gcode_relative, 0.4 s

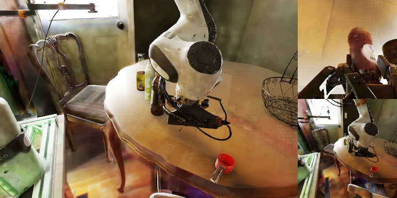R 549 40 99, 30 52 -80, -86 51 1, 47. Camera 228 -396 483, 31 78 -55, 93 -37 1

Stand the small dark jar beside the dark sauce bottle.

G91 G1 X-22.1 Y10.0 Z-21.8 A0.0 B0.1 C2.6 S6.7
